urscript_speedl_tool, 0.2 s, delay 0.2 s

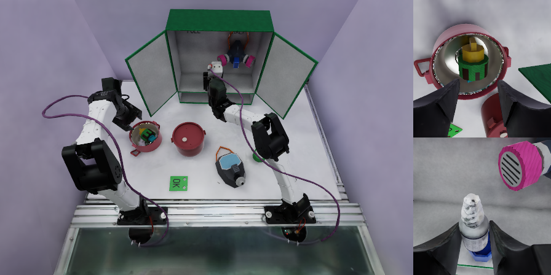R 22 665 718, -6 -2 100, 100 -1 6, 34. L -326 706 480, -13 92 38, 55 -25 79, 52. Camera 850, 0 87 49, 100 0 0

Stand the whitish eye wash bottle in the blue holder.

speedl(in_tool([0.004, -0.001, -0.001, 0.00, 0.00, 0.00]), a=5) # right
rq_move(255) # right
speedl(in_tool([0.000, 0.000, 0.000, 0.00, 0.00, 0.00]), a=5) # left
rq_move(95) # left
